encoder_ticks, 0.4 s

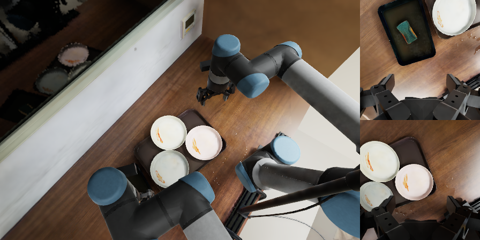R joints -203 -115 119 -91 -89 17, 332 -236 310, -3 3 -100, -64 -77 0, 85. L joints -204 -114 117 -91 -89 16, 340 248 319, -3 3 -100, -64 -77 0, 85. Camera 178 221 1065, 26 -37 -89, -82 -57 0
-257,742,3397,1007,1031,2241,85,-270,754,3380,1009,1032,2233,85

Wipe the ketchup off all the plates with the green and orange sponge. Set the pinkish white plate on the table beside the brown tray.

-154,833,3466,840,1030,2169,85,-230,941,3419,852,1023,2115,85
